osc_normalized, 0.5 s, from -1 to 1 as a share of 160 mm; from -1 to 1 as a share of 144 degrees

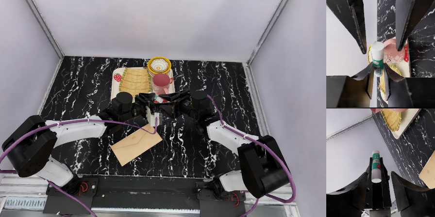R 330 -55 176, 66 67 -34, -41 -6 -91, 49. L 348 -12 172, 58 -77 -28, -44 -1 -90, 19. Camera -128 -50 870, 52 -1 -86, 3 -100 2

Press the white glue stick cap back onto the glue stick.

[-0.225, -0.401, 0.130, -0.003, -0.003, 0.002, -1.00, 0.238, 0.317, -0.090, 0.036, 0.036, 0.025, 1.00]
